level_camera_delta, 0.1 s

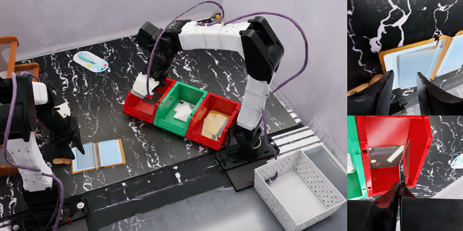R -71 814 899, -37 93 8, -88 -38 28, 2. L -303 941 711, 34 94 6, 90 -35 25, 31. Camera 964, 0 74 68, 100 0 0

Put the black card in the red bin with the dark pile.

R518515532502504493498 L500515506501500502499
